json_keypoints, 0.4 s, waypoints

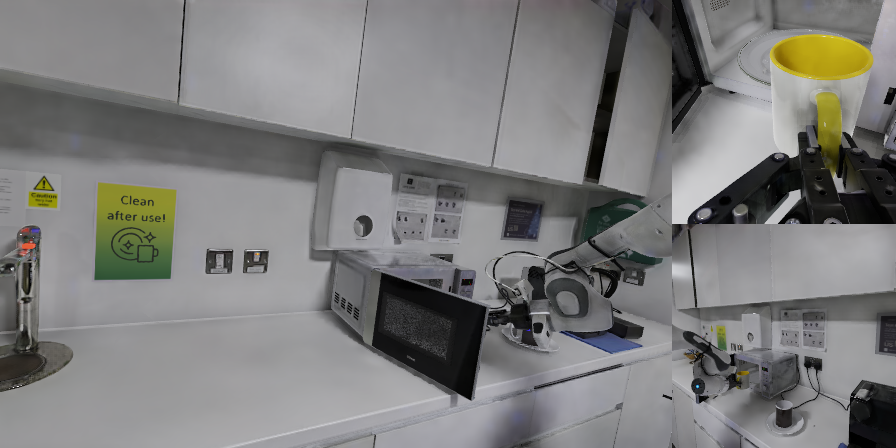R 521 53 137, 87 34 -35, 36 -93 -1, 14. Camera -121 960 484, 86 -49 -10, -48 -87 12
{"arm": {"points": [415.9, 12.3, 179.7, 514.5, 68.8, 137.4, 526.7, 36.9, 137.0]}}

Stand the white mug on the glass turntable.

{"arm": {"points": [475.4, 58.9, 174.2, 579.1, 103.8, 132.6, 585.4, 84.9, 132.7]}}
